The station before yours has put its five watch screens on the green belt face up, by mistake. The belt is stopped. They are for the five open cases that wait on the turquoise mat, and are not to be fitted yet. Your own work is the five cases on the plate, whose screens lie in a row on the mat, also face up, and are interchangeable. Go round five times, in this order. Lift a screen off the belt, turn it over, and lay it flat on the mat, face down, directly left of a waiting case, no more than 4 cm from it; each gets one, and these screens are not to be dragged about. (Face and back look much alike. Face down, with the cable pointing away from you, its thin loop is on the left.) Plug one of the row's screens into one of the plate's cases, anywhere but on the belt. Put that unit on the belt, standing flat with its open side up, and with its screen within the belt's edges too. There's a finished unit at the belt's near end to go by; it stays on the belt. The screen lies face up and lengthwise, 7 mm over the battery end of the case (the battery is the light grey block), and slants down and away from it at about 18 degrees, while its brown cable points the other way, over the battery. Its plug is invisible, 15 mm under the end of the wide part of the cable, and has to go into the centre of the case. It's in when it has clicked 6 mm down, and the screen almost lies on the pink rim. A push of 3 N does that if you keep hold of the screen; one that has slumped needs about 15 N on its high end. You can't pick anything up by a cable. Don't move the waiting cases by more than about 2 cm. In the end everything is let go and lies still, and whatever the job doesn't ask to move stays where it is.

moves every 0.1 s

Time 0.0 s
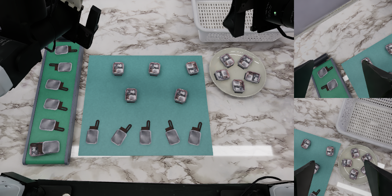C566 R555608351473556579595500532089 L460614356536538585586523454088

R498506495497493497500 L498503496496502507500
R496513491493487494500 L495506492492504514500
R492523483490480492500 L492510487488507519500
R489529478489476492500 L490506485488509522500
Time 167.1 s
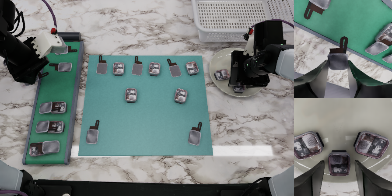C566 R575674339502593537600500493055 L416657335518598510552499414034

L500487501502502496490
L500487501502502496490
L500487502502501496490
L500488502502501497490
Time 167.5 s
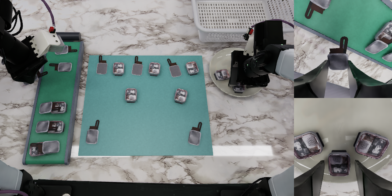C566 R575674339502593537600500493055 L415655335520597511551499414034

L501491500
L502496498
L502497498
L500497499
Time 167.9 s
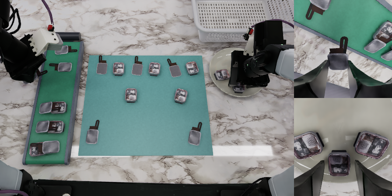C566 R575674339502593537600500493055 L416654335522597510550498413034

L500498500
L500498500
L500498501
L500498501
hold
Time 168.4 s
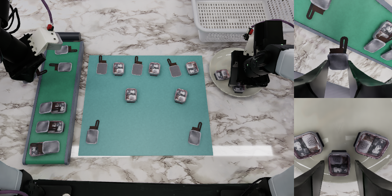C566 R575674339502593537600500493055 L416654335522597511550499413034

hold
hold
hold
R500500500500500500473
R500500500500500500473
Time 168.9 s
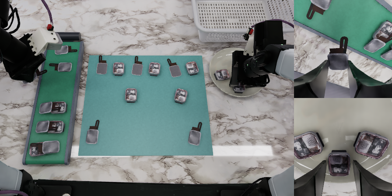C566 R575674339502593537600500493043 L416654335522597511550499413034

R500500500500500500480
R500500500500500500491
R500500500500500500491
R500500500500500500491
R500490500
R500481500
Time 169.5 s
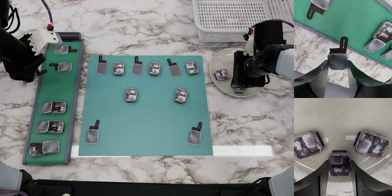C566 R575674339502593536600500493038 L416654335522597511550499413034

R499467500499492499490
R497456502498484499490
R484458499497479499490
R471467493495477499490
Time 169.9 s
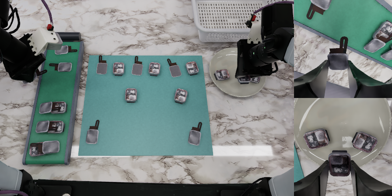C566 R575661342499593538600499504038 L416654335522597511550499413034

R468481486493480499490
R457492484492478500490
R454497486493479500490
R457500490495481500490
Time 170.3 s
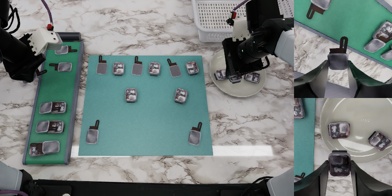C566 R563657339493594533597499524038 L416654335522597511550499414034

R455503491495481500490
R454506492495480501490
R457508493494482500490
R455510493494481501490
